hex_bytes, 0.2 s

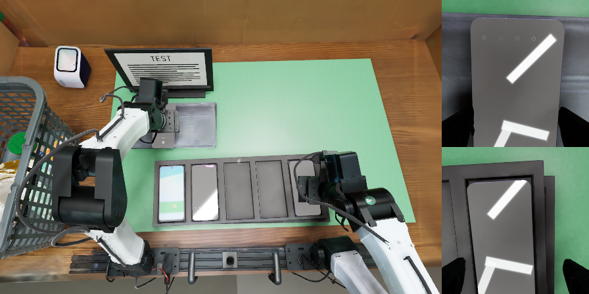R 265 698 129, 1 95 33, 100 -1 -1, 88. L -190 760 347, -2 94 33, 100 1 3, 76. Camera 791, 0 94 33, 100 0 0

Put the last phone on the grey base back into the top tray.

82F8977E481A8017DD1238408057507FE8127FF534
